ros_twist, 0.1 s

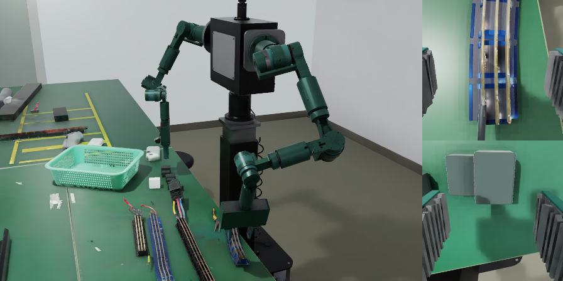R 270 -218 107, 0 0 -100, -28 -96 0, 46. L 235 560 97, -9 -41 -91, -98 21 0, 60. Base. Camera 792 1724 907, -34 -88 -34, -93 36 0

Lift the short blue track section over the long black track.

right_twist: {linear: {x: 0.000, y: 0.000, z: 0.000}, angular: {x: 0.00, y: 0.00, z: 0.00}}
right_gripper: {position: 0.046}
left_twist: {linear: {x: 0.004, y: -0.032, z: -0.049}, angular: {x: -0.02, y: -0.04, z: 0.05}}
left_gripper: {position: 0.044}
cmd_vel: {linear: {x: 0.000, y: 0.000}, angular: {z: 0.00}}
